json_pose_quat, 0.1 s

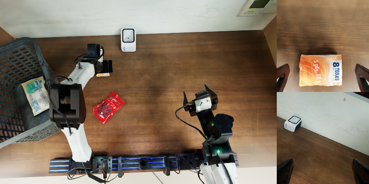R 272 -215 247, 98 15 -14, 20 -92 33, 79. L 501 215 52, 44 0 -90, 4 -100 1, 95. Camera 34 17 895, 35 0 -94, -3 -100 -1
{"right": {"position": [0.272, -0.215, 0.247], "rotation": [0.061, 0.733, 0.187, 0.652], "gripper": 0.079}, "left": {"position": [0.501, 0.215, 0.052], "rotation": [0.003, 0.974, 0.019, 0.226], "gripper": 0.095}}

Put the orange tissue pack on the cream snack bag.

{"right": {"gripper": 0.080}, "left": {"position": [0.494, 0.216, 0.021], "rotation": [-0.004, 0.980, 0.014, 0.199], "gripper": 0.096}}
